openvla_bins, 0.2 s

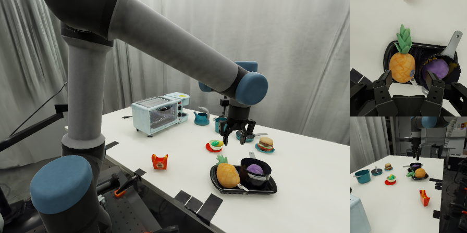R 235 99 629, 0 93 37, 100 -3 7, 58. Camera 509, -1 -93 -36

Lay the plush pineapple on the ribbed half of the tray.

128 128 128 128 128 128 174
